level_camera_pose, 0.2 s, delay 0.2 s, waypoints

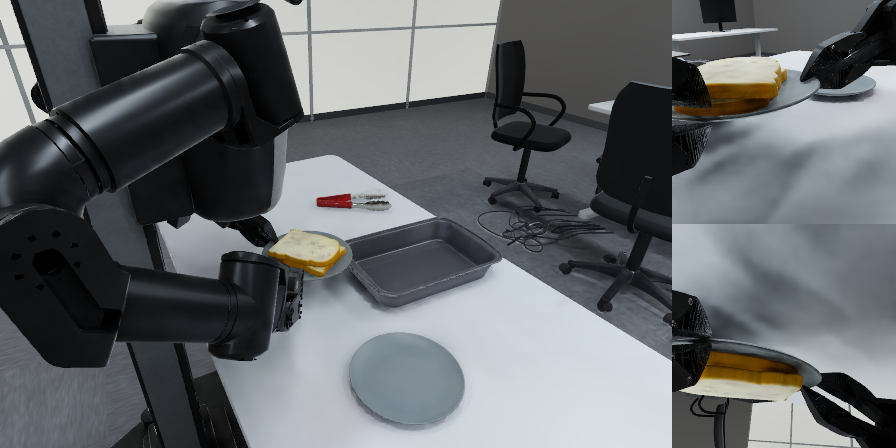R -75 530 706, 14 42 90, 6 -91 41, 3. L -150 525 849, 80 41 -43, -36 91 20, 11. Camera 624, 0 49 87, 100 0 0
R481632426514542590506409541003 L463631462580541457464591520011

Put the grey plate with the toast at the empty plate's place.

R481632426514542590506409541000 L461631463580542457463591520015
